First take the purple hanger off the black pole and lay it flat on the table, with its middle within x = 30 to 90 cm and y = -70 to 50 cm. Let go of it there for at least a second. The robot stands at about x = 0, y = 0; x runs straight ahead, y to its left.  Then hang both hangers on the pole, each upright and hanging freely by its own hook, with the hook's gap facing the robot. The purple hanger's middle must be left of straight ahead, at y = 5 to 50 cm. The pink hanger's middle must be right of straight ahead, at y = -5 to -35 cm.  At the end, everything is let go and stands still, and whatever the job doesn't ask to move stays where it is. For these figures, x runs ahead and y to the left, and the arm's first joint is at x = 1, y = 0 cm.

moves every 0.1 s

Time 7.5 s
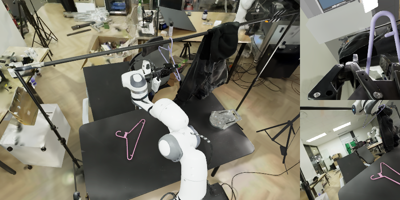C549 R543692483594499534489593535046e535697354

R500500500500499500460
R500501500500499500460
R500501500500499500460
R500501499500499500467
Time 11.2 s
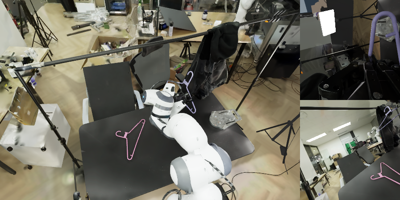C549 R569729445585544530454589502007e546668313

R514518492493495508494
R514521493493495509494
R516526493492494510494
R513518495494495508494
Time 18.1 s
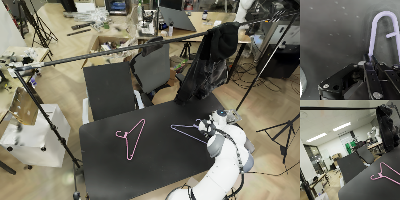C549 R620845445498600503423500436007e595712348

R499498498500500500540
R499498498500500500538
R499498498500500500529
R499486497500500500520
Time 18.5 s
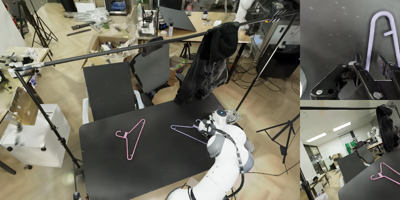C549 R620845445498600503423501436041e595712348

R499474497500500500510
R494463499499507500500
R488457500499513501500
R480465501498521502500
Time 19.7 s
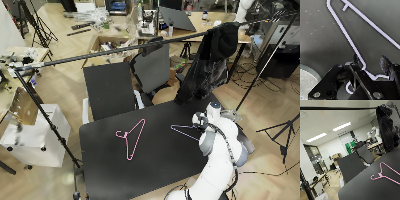C549 R607830452499600504400499491046e584703350

R480490509497530501500
R480490510497530501500
R480490510497531501500
R479491511497531501500
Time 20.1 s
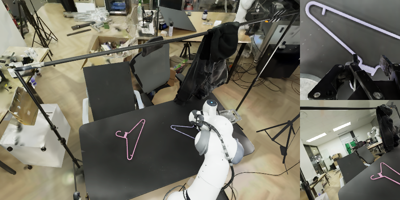C549 R601828455499600504402498519046e580702352

R479491511496531501500
R479491511496531501500
R479491512496531501500
R479491512497530501500
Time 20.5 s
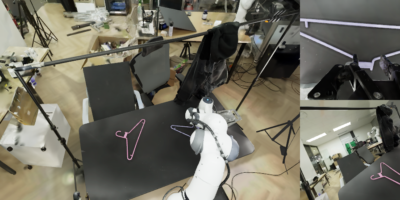C549 R596826458500600503411498546046e575702354

R478491512497530501500
R478492511497530501500
R478492511497531501500
R478492511497531501500
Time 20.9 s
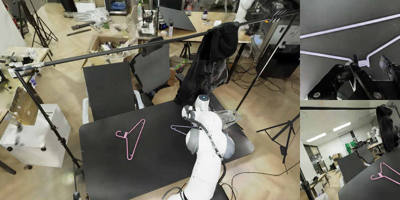C549 R590824461500600503428498569046e570702356

R478492512497530501500
R477493512497530502500
R477493512497530502500
R477494512497530502500
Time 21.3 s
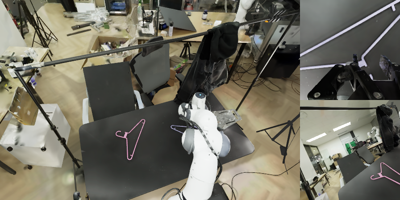C549 R585822464500600503447497585046e566702357

R477495513497530501500
R476496513497530501500
R477498514497529501500
R482500511497522501500
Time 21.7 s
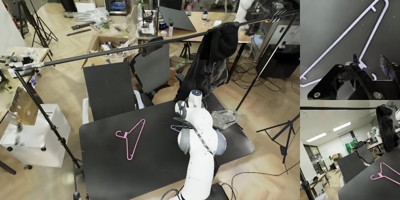C549 R579819467501600503476497597046e561702358

R484502511497520501500
R486503510497518502500
R486503510497517502500
R486503509497515501500
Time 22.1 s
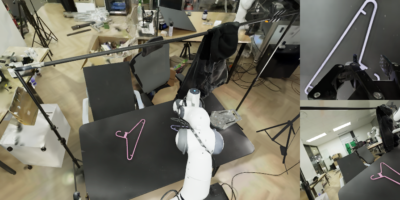C549 R576818469501600502492498600046e559703359

R486502509497514501500
R486502508497514501500
R485502508497514501500
R487503507497512501500
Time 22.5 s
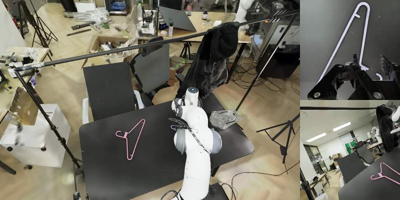C549 R573817470501600502503498600046e557704360

R490504506497508502500
R492505505498505502500
R494505504498504502500
R494505503498503501500
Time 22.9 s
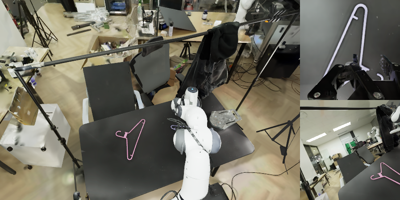C549 R573817471501600502507498600046e557705360

R493504503498503501500
R494504504
R495502504
R498501503
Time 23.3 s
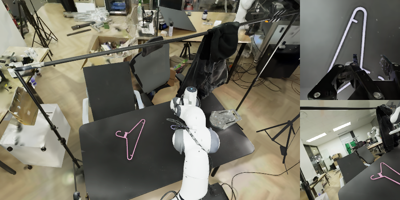C549 R571819472500600500509500600046e556707361

hold
hold
R501499499
hold
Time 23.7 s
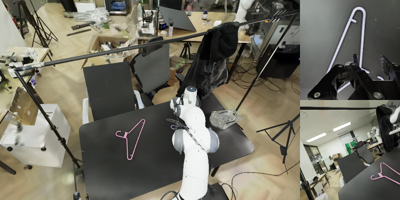C549 R571819472500600500509500600046e556708362

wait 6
R499512499
R499524500
R499539500
R499548503500501500500
R499547506
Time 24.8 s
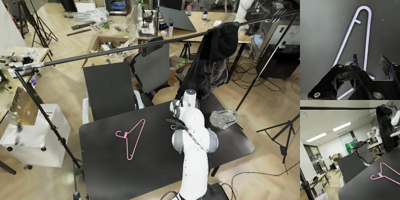C549 R571828470500600497510503599046e556711364

R499542509
R500534511503501500500
R500527512503500500500
R500522512503500500500
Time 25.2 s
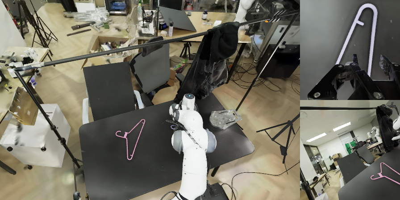C549 R571838470500600497510503599046e556717366

R500516511503500500500
R500514511504500500500
R501512510504500500500
R501512510503500500500
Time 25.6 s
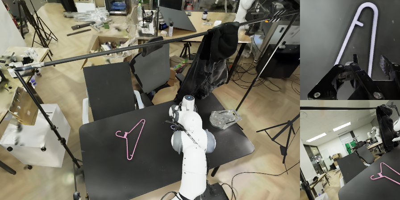C549 R571842470500600497510503599046e556720367

R501513509
R501513509
R501513509
R501510509503500500500
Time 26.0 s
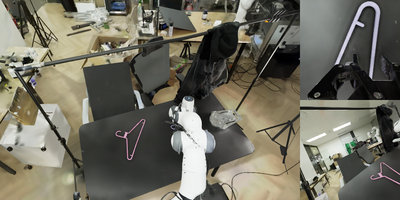C549 R571844470500600497510503599046e556721368

R501507509503500500500
R501505509503500500500
R501503509503500500500
R501503509503500500500
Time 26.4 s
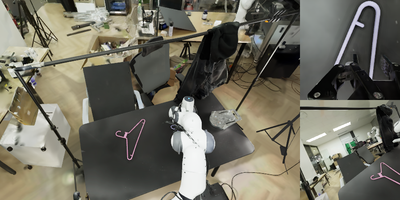C549 R571845470500600497510503599046e556722368

R501503509503500500500
R501504507
R501503505
R500502502
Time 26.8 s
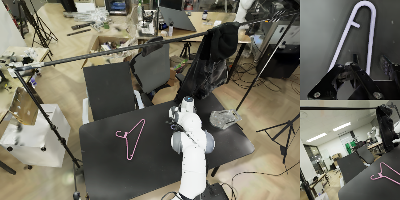C549 R571846472500600499510501599046e556723368

hold
hold
hold
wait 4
R499499499500500500460
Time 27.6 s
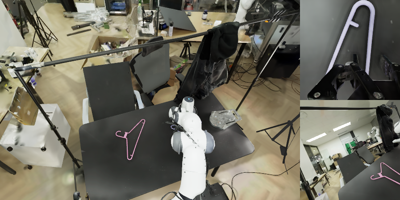C549 R571846473500600500511500599045e556723368

R499499499500500500460
R499499499500500500460
R499499499500500500467
R499499499500500500476
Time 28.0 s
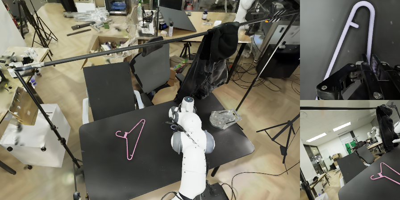C549 R571846473500600500510500599010e556723368

R499499499500500500486
R500499499500500500494
R499499499500500500495
R500489499500500500495
R501478499
R498462497500498501495
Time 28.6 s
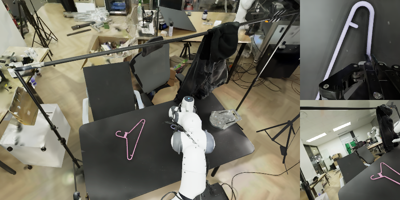C549 R571845473500600500510500599006e556723368

R494449493499497502495
R482442483497491506495
R471440474496486510495
R461444467497481513495
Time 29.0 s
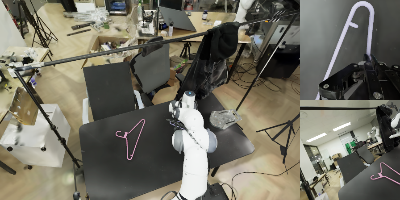C549 R567831475496600502505498600006e556714365

R457449463497478515495
R455453461498477516495
R455456461499476516495
R455457463500476516495
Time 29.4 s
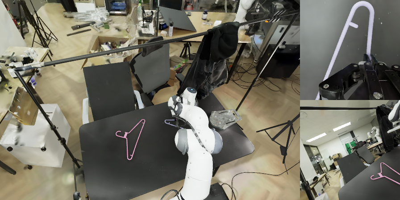C549 R551815468478598500482496598006e558702358

R455457464501476516495
R455456467503477516495
R455456468504477516495
R455456470505477516495
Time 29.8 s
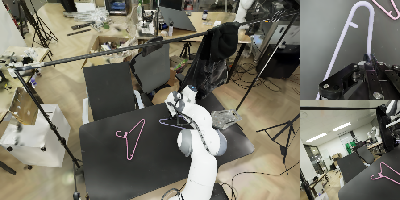C549 R536802462462593498462487592006e560694353

R456457471505478516495
R456457473506478516495
R456458475507479516495
R456458477509479516495
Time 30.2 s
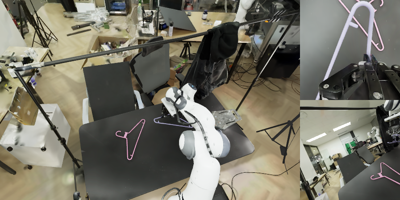C549 R521789457448585495447472580006e560690348

R456458479510480516495
R455458480510481517495
R455458481511481517495
R456458483512482517495
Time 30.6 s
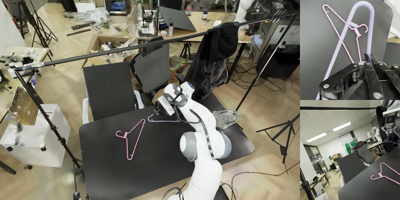C549 R507778454436576494441456567006e560687345

R456459485512482517495
R456459487513483517495
R455458489514483517495
R454457492515484517495
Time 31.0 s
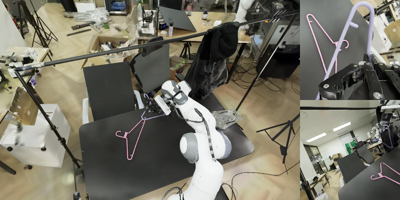C549 R490764452423563492441435548006e559685344

R454456494516485517495
R454455497516486518495
R454455499517487518495
R454455502517487518495
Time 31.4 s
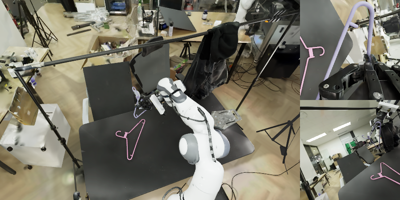C549 R476753450415552491448421531006e558685343

R453456505518488519495
R451456508518489520495
R450458511519490520495
R448459515519491520495
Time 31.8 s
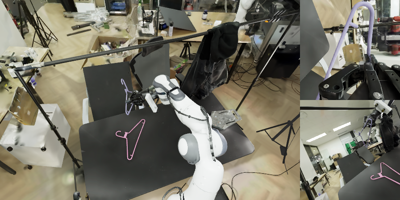C549 R459737449408537489462408508006e557686345

R447460518520492520495
R445460522520494520495
R444459524521495521495
R444458526521496521495
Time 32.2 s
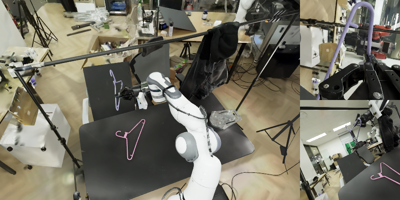C549 R445726451404523488478403489006e554690350

R444457527521497521495
R450451525519498519495
R455445524517499518495
R468439520513500514495
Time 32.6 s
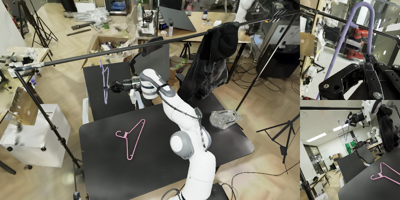C549 R427710454401507487497405469006e547697356

R477435517510501511495
R488435513507501508495
R495435509504501505495
R498445507501501503495
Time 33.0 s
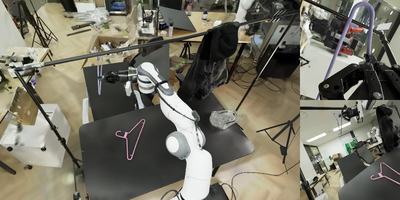C549 R423690456401500488505408462006e542699357

R500456504
R500475503
R500490502
R500500502500499497495
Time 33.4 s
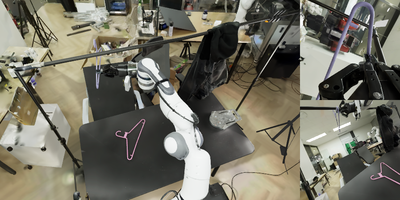C549 R423680456401497489507408462006e540699356

R501505502500499497495
R501506502500499497495
R501506502500499497495
R501505502
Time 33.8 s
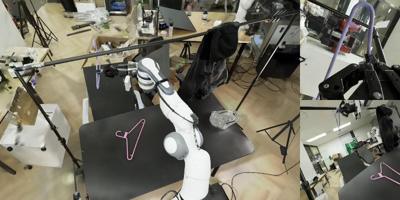C549 R423681456401499489505408462006e540699356

R500503502
R499502502
R499501502
hold
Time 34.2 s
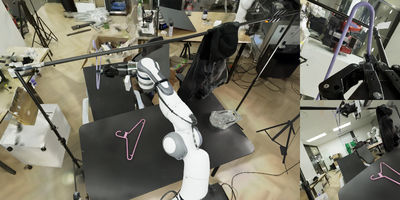C549 R423681456401501488504408462006e539700357

hold
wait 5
R501499493
R502499486500499499495
R503499479
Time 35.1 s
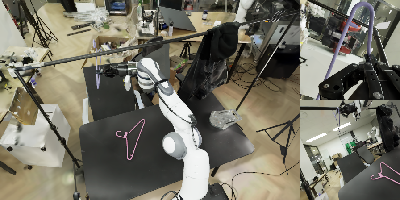C549 R423681456401500488505408462006e539700357

R505499473500498498495
R508501470500497498495
R511502469501496498495
R512504469501496498495
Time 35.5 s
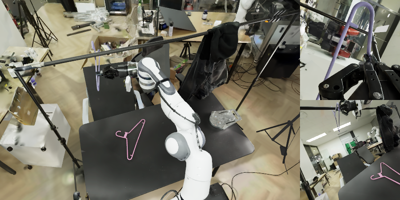C549 R424679451401501484505407463006e542696355

R512506469501496499495
R511509471501495499495
R511512474501495499495
R510516481501494500495
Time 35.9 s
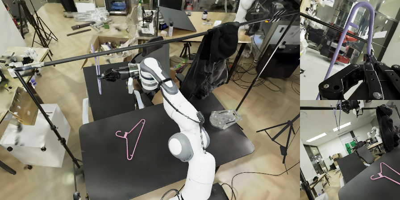C549 R427680445402502479506407463006e545693352

R509517487501494500495
R507514491502496501495
R506514495502496501495
R505515497502496501495
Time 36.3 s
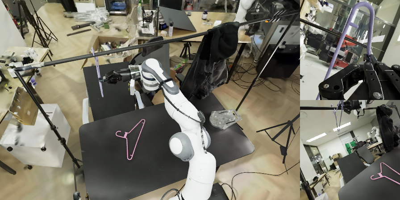C549 R428683442404502474507407464006e546694353

R505515498502496501495
R505511500502497501495
R505509501503497502495
R505508501503497502495
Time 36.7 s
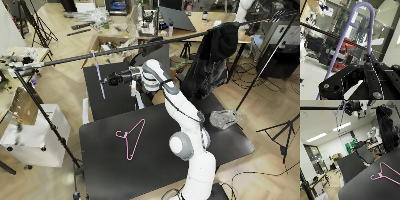C549 R430687442405503470508407465006e547696354

R504508501503496502495
R503507501503497502495
R501504502503498502495
R499502501502499502495
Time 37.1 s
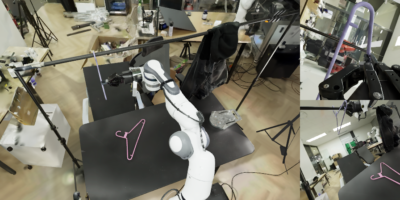C549 R431689442405502467510407465006e547698356

hold
hold
hold
hold
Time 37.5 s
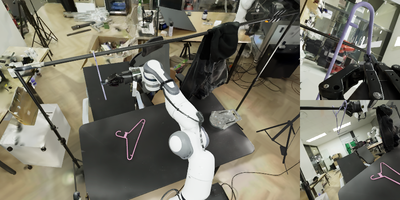C549 R431689442406502467510407465006e546698356

hold
hold
hold
hold
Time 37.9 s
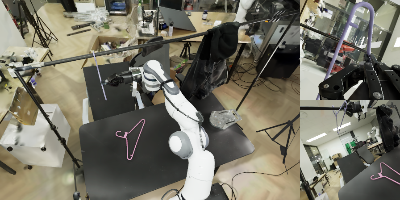C549 R431689442406502467511408464006e546698356

hold
R501499500500500500540
R501499500500500500540
R501499501500500500538
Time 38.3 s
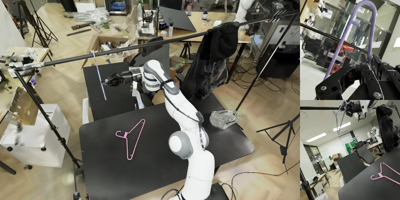C549 R431689442406502467511408463022e546698356

R501500501500500500529
R512502499500500500520
R523504497500500500511
R536507495
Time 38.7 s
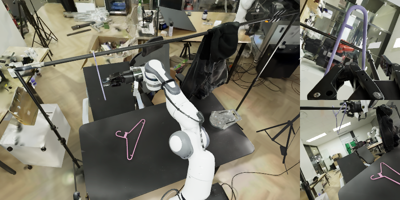C549 R434689442406502466512408463047e548698356

R546511493501501499500
R550514490502501498500
R543524489507501494500
R535534490512500492500
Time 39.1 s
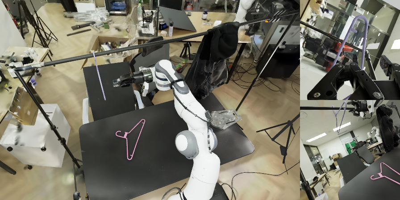C549 R447692443406502466513409460047e554696355

R522534490512500491500
R512542493516499489500
R507547496520499488500
R505552499523498487500
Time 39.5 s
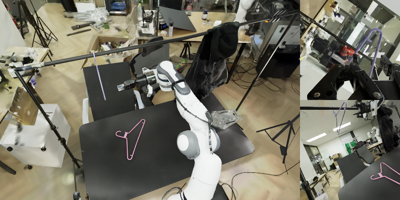C549 R452703444407515466507417444047e556695354

R504554502524497486500
R504554504524496486500
R504553507525496486500
R504551510525495487500
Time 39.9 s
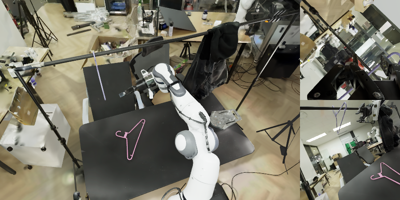C549 R454717444411531466503430429047e554696354

R504549512525495487500
R504548513525494487500
R504548514525493488500
R504549515524491488500
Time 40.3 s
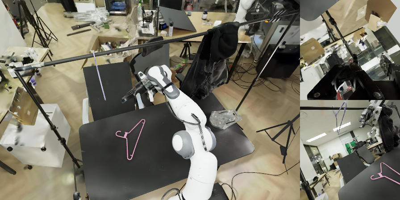C549 R455732446418549469502449414047e552696355

R504549515524491488500
R504549516523490488500
R504549517523489488500
R504549517522488488500
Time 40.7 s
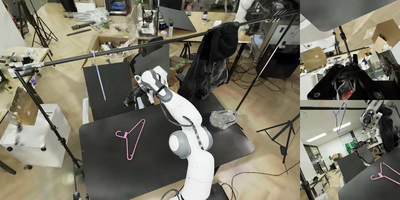C549 R457746449429565473507468406047e548697356

R504549517522487488500
R504549517521486488500
R504548517521485488500
R504548518520485488500
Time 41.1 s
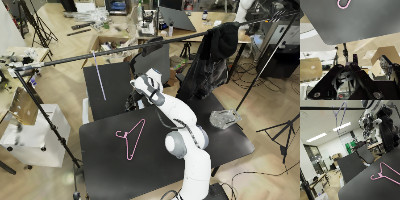C549 R458763452444579477521487403047e543700357

R504547518519484488500
R504547518518484488500
R504547518518483488500
R504547519517483488500
